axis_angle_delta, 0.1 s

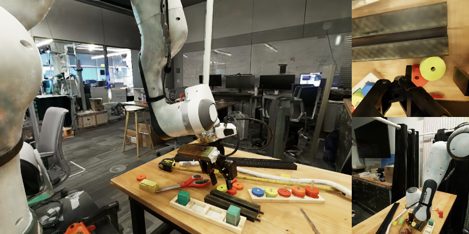R 554 50 26, 16 -19 -97, 0 98 -19, 55. Camera 58 -301 387, 64 74 -20, 76 -65 -2

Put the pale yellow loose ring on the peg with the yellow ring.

position: 0.3 0.1 -0.4; rotation: -0.48 0.52 -0.70 0.3; gripper: 5.6
